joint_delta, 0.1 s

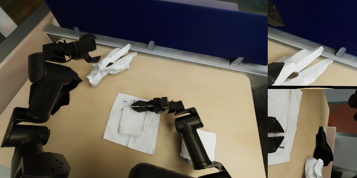R joints -17 -10 28 -80 2 -2 75, 380 128 43, -17 93 -32, 97 21 9, 9. L joints -21 51 2 -114 -29 32 -69, 583 390 255, 78 -9 -62, -61 -32 -72, 86. Camera 143 65 767, 43 12 -89, 26 -97 0

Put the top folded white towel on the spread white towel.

R500500500500501500501517 L500500500500500500500501
